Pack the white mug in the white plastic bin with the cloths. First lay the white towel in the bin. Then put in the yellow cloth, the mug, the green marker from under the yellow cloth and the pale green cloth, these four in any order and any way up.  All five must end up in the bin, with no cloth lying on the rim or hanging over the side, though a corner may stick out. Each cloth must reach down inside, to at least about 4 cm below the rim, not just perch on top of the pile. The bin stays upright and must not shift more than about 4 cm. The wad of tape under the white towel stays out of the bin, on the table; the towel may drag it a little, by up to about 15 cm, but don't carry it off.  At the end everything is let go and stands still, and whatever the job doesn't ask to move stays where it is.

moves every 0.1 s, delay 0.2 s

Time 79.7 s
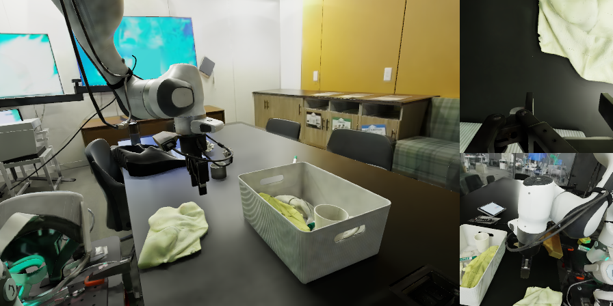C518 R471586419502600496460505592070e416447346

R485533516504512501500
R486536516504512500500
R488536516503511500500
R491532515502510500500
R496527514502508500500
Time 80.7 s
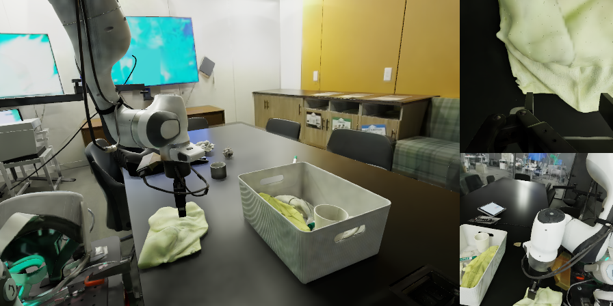C518 R458604422500600498483502598070e421452355

R503514512502504499500
R503513512502503499500
R504511512502502499500
R506508511
R507506511
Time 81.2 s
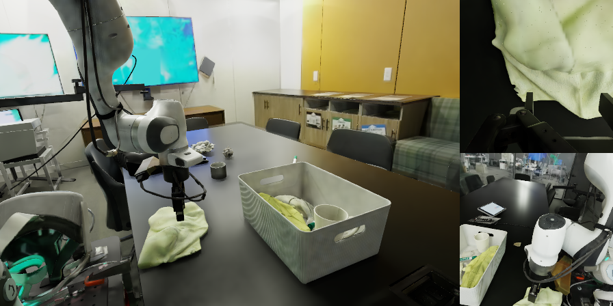C518 R456607422499600498487502599070e422453357

R508505511
R507505511
R506505510
R505504508
R503503506
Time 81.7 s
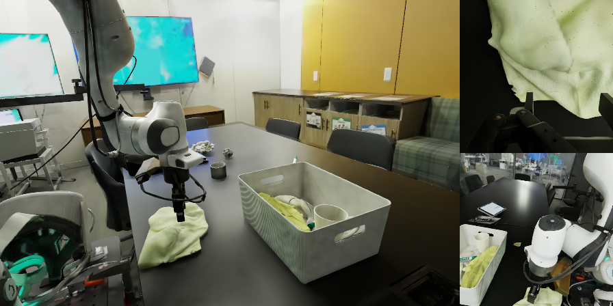C518 R457608423500600499487501599070e423454358

R502501503
hold
hold
hold
R499499499
